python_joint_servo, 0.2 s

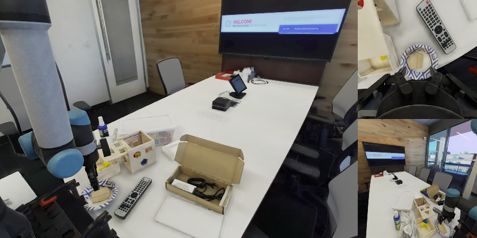R joints -183 -59 153 -184 -90 21, 294 121 97, -1 0 -100, -40 -92 0, 70. Camera 84 -487 650, 69 56 -46, 62 -78 -2
arm.servo_j([-3.185, -1.034, 2.674, -3.206, -1.570, 0.368])
arm.gripper.move(0.070)

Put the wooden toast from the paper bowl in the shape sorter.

arm.servo_j([-3.180, -0.975, 2.664, -3.256, -1.570, 0.382])
